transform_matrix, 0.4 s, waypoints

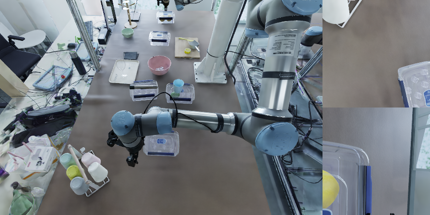R 408 -977 109, 3 -61 -79, 4 -79 61, 29. L 486 843 251, -6 -3 -100, -23 -97 5, 88. Camera 368 1123 1015, 3 -59 -81, -100 -4 0
right matrix: 0.999 0.042 0.029 0.408 0.051 -0.788 -0.614 -0.977 -0.003 0.615 -0.789 0.109; gripper: 0.029
left matrix: 0.970 -0.235 -0.061 0.486 -0.237 -0.971 -0.034 0.843 -0.051 0.047 -0.998 0.251; gripper: 0.088

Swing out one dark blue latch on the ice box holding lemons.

right matrix: 0.999 0.040 0.029 0.410 0.049 -0.788 -0.613 -0.996 -0.002 0.614 -0.789 0.101; gripper: 0.028
